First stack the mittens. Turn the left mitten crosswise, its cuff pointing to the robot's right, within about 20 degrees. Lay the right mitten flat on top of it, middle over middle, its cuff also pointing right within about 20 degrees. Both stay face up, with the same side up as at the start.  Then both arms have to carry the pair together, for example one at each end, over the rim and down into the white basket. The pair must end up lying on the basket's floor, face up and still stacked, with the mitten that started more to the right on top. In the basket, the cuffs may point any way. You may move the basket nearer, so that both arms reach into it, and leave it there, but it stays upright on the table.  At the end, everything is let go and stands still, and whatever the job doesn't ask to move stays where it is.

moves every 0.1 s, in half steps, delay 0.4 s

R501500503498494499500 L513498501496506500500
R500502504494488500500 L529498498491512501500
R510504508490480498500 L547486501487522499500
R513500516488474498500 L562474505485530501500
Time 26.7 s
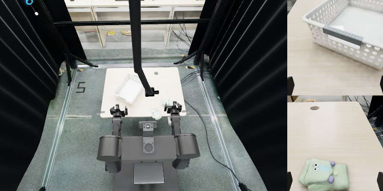C559 R566791406500534594600500500099e578789286 L451795400499539592600499501099e440789281

R520500521488472493500 L564466507488532504500
R522502521488472493500 L566468506488532504500
R523508517486474492500 L567472504485530505500
R519510518486474492500 L567472504485532505500
R516510519486472492500 L567470504486532508500
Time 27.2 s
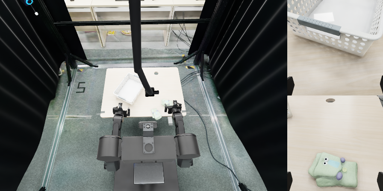C559 R563791407479541589598502522099e587786289 L461795399515553583599498483099e438789285

R513512518486470492500 L562474505488530510500
R514512518486472491500 L570476503488532508500
R516514519487472489500 L566480502486532509500
R514514518487470489500 L566490502485532511500
R519514518485472488500 L564500505484530513500
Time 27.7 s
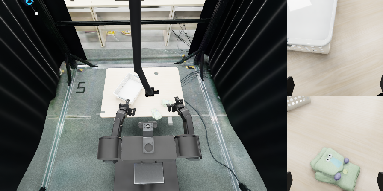C559 R565791410458551575587502548099e603779300 L477792399532568566591498458099e435788298

R519514518485474488500 L568510500482532513500
R516512519488474487500 L573512500484532513500e500474577
R516514519488472487500 L575516501484532515500e499470581
R519512518488472487500 L566518500484532520500
R521512519490474488500 L555520502486530520500
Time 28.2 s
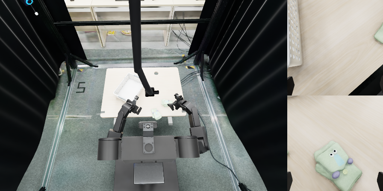C559 R566792412444562555570500572099e613769313 L492789398539580546576500435099e435784315

R519512518491474486500 L567518498487532517500e512460580
R519514518491474486500 L575516499487532517500e517452586
R518510520492478486500 L557516502491530522500
R517508517493488491500 L533516502492516514500
R509508510494490493500 L541512494493516508500e509464549
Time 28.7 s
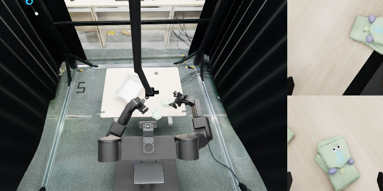C559 R567794415437571532546500589099e617759328 L509792397538589525556499417099e438778332

R504510506496488494500 L536510495492518510500e502454556
R502504511498488495500 L518508509500516517500
R497500514497490497500e499468532 L510512506498508512500
R491500512498492499500e499468530 L517516496495508509500e504466536
R500506504498496495500 L519506496496508505500e498460540
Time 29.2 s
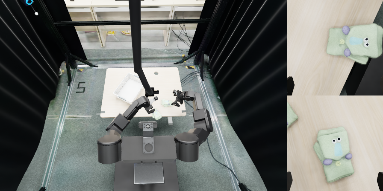C559 R570796416440578519530500595099e617751338 L521793396532594513539500408099e441769345

R507506503498498495500 L505500508503508510500
R509504504498496495500 L497510507498504510500
R507500509500494496500e503470520 L506516500496506509500e502462533
R502498511499494497500e503466525 L515508501497508507500e504452540
R510500506498498493500 L498500510505508510500
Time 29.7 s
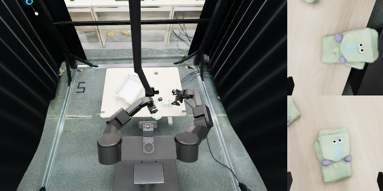C559 R569796417441579513522500597099e616746344 L524793397528595510533501406099e442761355

R516502504 L491506507
R513504501 L491512501
R509504499 L491512501
R506504500 L491510501
R506502500 L493506502
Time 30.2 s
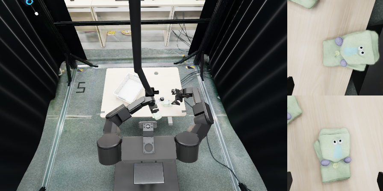C559 R569795419441580511518500598099e616742347 L527794396525596508529501404099e442755360

R506502500 L497504501
R504502500
hold
hold
hold
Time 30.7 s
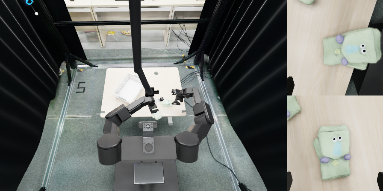C559 R570796418442581511519500598099e616742347 L526795397524597508529501404099e442755360

R497516501
R495534502499498502500
R481550504500498506500
R469556508499500508500
R460548504499498508500e475498525
R468544499e481492523
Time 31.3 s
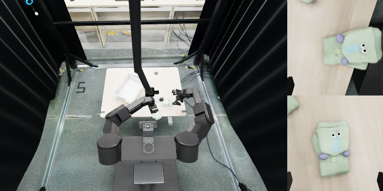C559 R572799418444582511519500598099e616742347 L526795397523597508529501404099e442755360

R485534501
R486522508
R474518507
R471512504
R474508505
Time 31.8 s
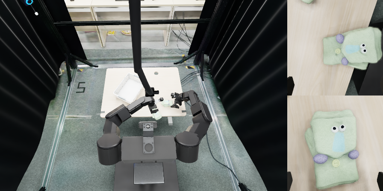C559 R571812418442580511520501598099e613742350 L526795397523597508529501404099e442755360

R478508507
R479512505
R474508505
R474510505
R474512501
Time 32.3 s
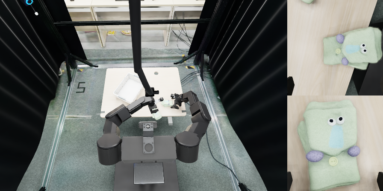C559 R571816419442580511520501598099e611742352 L526795397523597508529501404099e442755360

R475512499
R473508498e487498512
R473508498
R481510495
R484508496
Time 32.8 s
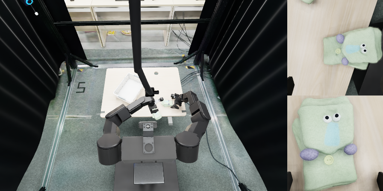C559 R571817420441580512520500598099e610742353 L526795397523597508529501404099e442755360

R484508496
R484508496
R484508496
R484506496499498502460
R484502496499498502460
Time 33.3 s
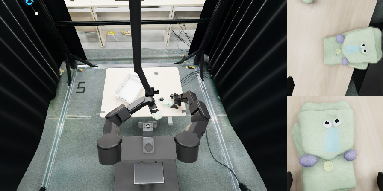C559 R569817420441580512519500598099e610741354 L526795397523597508529501404099e442755360

R486500497499498502460 Le491472518
R486500497499498502475 Le489464524
R486500497499498502483 L487498506
R486500497499498502483 L494500498
R485486499499498502483 L500502494497506497500
R486474497 L500502496497514497500
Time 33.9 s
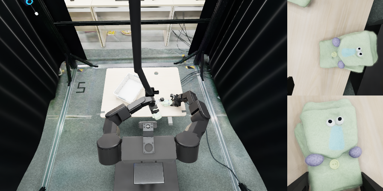C559 R569817420441580511519500598057e610741354 L526795397523597508528501404099e442753361

R501454487502492501490 L490502498498524499500e486452527
R512440479505486504490 L483502506499530502500e484434537
R542446469506482502490 L469500518505528508500
R547456460503478503490 L477504510500524504500
R535470464502478501490e536448495 L487508501497518503500
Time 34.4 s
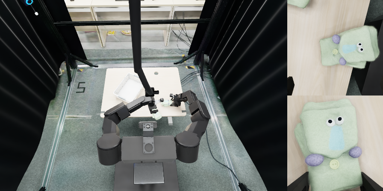C559 R568814418441581508516502599057e612740353 L527795394528596503517498401099e440749363

R515472484504486500490e523454502 L483506506499520504500e500452523
R503476493504488500490 L484500509499530502500e503446527
R495486496503492503490 L473500513502532505500
R494490498 L478504513499528502500
R495488502 L480506507499532504500
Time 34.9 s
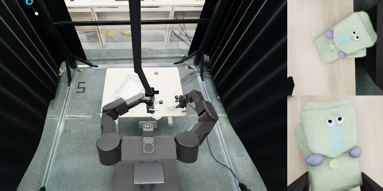C559 R579807410441581500503502600057e620734349 L524795394527596498490500400099e439740368

R494488504 L483500511500530504500
R495488502 L492496510501530503500
R497488503e504478506 L496496505500534500500
R497490503e504476506 L496498505497534501500
R502494501 L497494507498530499500
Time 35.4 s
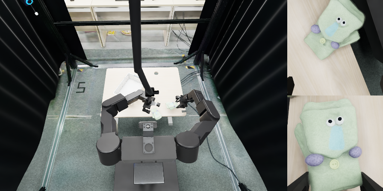C559 R578806409440580499500502600057e621730350 L518796395522597491459501409099e441732372

R496498499 L505488508499530497500
R496502499 L514486503498532495500e530478511
L544488497496532494500e556466517
L559484497500536500500
L559482492499522497500
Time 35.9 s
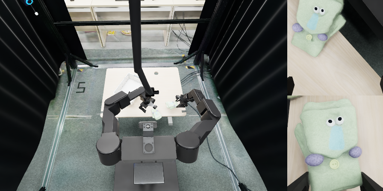C559 R578804409440580499499501600057e621728350 L513797396515598485430500429099e447728374

Re502484505 L539490498502518501500
Re502482507 L525500503500516500500e553430514
R508498501 L523498507502518505500e561424513
R503496503 L522492509504518506500
L523496502500510500500
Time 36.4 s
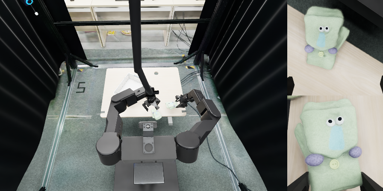C559 R577805409438579499500501600057e621728351 L523796395515597479415501447099e459721377

L505502504501506503500
L506498507501506503500e528468500
L514494508502508501500e534464500
L516492508504510501500
L517494506502508501500
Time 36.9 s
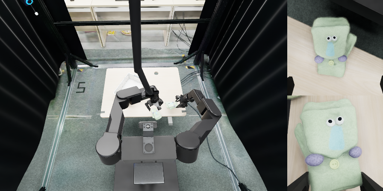C559 R578805409440580499499501600057e621726351 L528796395511597477410500456099e468712378

Re500488504 L509496505
Re500488504 L505494508
R505502498 L502494507
L500494506
R497502497 L500494504
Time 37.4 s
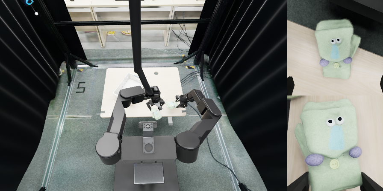C559 R577805409438579499500501600057e621726352 L531796395510597477408500461099e473709378

L501496503
hold
hold
hold
hold
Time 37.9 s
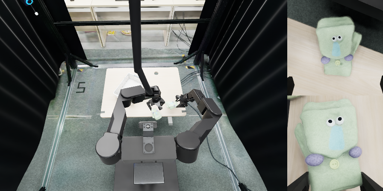C559 R578804409439580499500501600057e621725352 L531796396510597478408500462099e474708378

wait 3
L500504500507502503500
L500508500513502505500
L504516489519504507500
L509524482525504507500
L511536466521504508500
